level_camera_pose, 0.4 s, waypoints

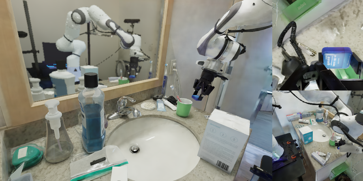R 383 277 727, -25 97 -3, 17 1 -99, 52. Camera 366, 2 34 94, 100 -6 0
R596569432475597497517501401052

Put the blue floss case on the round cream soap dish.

R584560436478597508466500406011
